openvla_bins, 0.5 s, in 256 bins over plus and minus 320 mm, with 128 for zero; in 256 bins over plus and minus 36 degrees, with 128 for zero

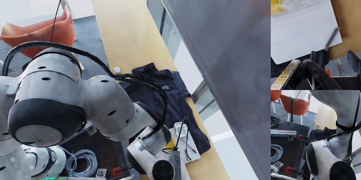R 83 385 832, 0 39 92, -4 92 -39, 59. Camera 1020, 0 -43 -90

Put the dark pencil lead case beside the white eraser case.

128 128 128 128 128 128 173
